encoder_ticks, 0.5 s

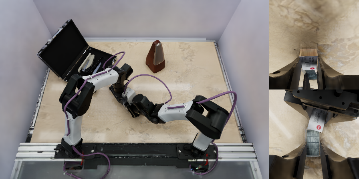R joints 58 97 41 18 7 5, 230 29 26, 50 58 -64, 76 -65 1, 28. L joints -35 117 81 -53 0 -69, 280 69 14, 0 -2 -100, 56 -83 1, 31. Camera -157 6 955, 48 0 -88, 0 -100 0
2705,3154,2512,2250,2125,2104,28,1650,3374,2973,1441,2051,1266,31

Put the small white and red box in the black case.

2700,3159,2483,2310,2117,2099,25,1650,3374,2973,1441,2051,1267,27
